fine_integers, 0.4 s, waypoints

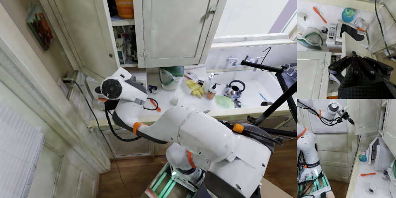R 494 14 442, 58 -43 -69, 60 80 1, 0. Camera -25 336 1051, 41 -47 -78, -75 -66 0
49401,1424,44181,7532,22275,-3054,0

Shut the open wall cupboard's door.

50356,-5724,42181,7069,23128,-2770,0
